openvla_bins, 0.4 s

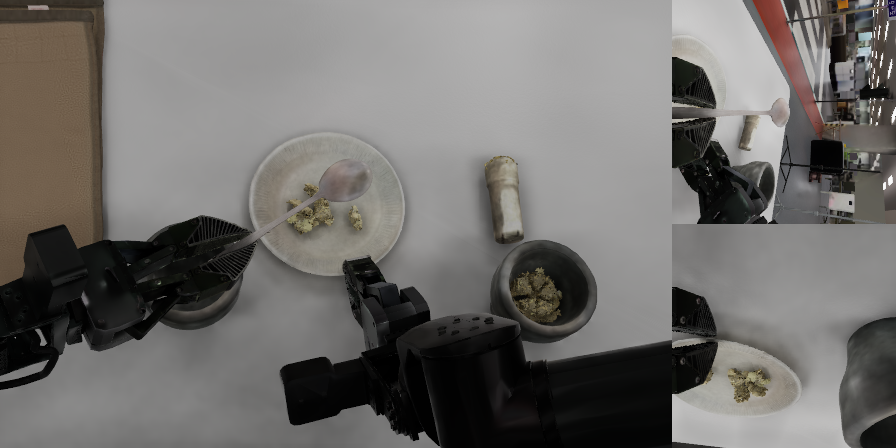R 18 56 946, -30 -37 88, -13 -90 -42, 6. L -90 19 808, 81 -32 49, 49 83 -27, 9. Camera 915, 12 -36 -92

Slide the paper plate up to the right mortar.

172 148 126 128 128 128 0 128 128 128 128 128 128 0
